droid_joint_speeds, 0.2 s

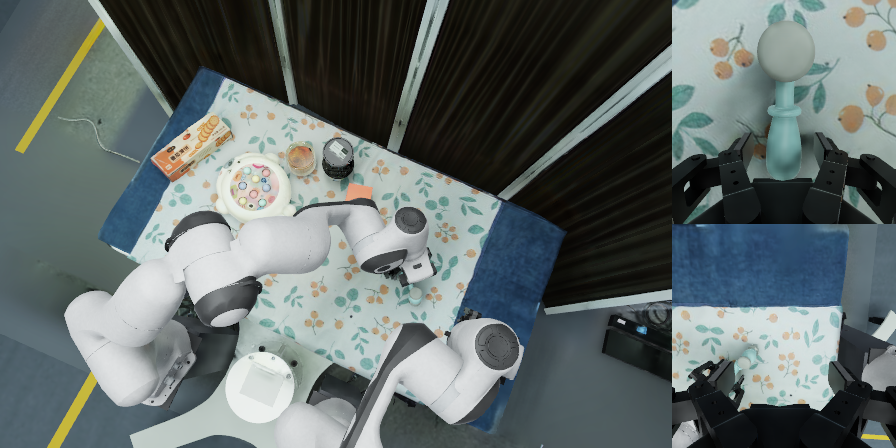R joints -9 -43 -15 -153 -12 112 28, 299 -398 306, 2 -2 -100, -100 -2 -2, 85. L joints -30 45 -18 -96 -1 139 48, 446 -263 23, -16 -16 -97, -70 72 0, 56. Camera 202 -170 1438, 20 9 -98, 41 -91 0

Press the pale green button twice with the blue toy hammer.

[0.00, 0.00, 0.00, 0.00, 0.00, 0.00, 0.00, 0.00, 0.02, -0.12, -0.02, -0.02, -0.02, -0.09, -0.01, 0.28]
